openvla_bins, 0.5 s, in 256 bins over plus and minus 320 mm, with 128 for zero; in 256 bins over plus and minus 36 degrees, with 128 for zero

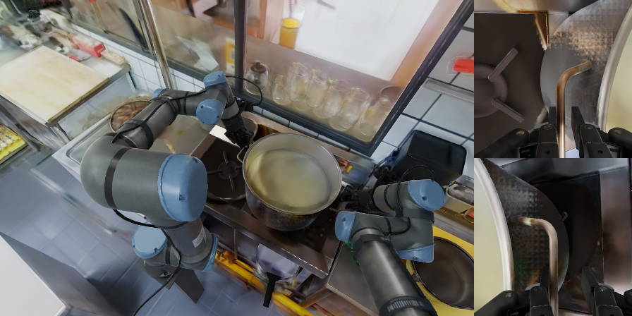R 378 157 900, -26 23 94, 76 65 5, 32. L 34 -37 1025, 35 72 60, 76 15 -63, 16. Camera 1006, 0 -59 -81

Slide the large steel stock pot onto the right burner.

129 129 127 128 128 128 93 129 128 128 128 128 128 45
